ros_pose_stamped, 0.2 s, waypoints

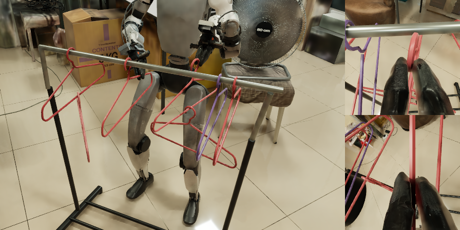R 301 -27 829, 71 54 -45, 24 -79 -57, 6. L 296 183 930, 88 1 -47, 0 -100 -2, 6. Camera 1146 467 1317, -77 -33 -55, -42 91 5
right_pose: {position: {x: 0.3009, y: -0.0274, z: 0.8290}, orientation: {x: -0.851, y: 0.015, z: -0.411, w: 0.327}}
right_gripper: {position: 0.0059}
left_pose: {position: {x: 0.2958, y: 0.1829, z: 0.9302}, orientation: {x: -0.857, y: 0.005, z: -0.516, w: 0.009}}
left_gripper: {position: 0.0064}

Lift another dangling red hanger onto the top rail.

right_pose: {position: {x: 0.3008, y: -0.0274, z: 0.8291}, orientation: {x: -0.851, y: 0.015, z: -0.411, w: 0.326}}
right_gripper: {position: 0.0000}
left_pose: {position: {x: 0.2991, y: 0.1883, z: 0.9382}, orientation: {x: -0.856, y: -0.017, z: -0.516, w: 0.021}}
left_gripper: {position: 0.0000}
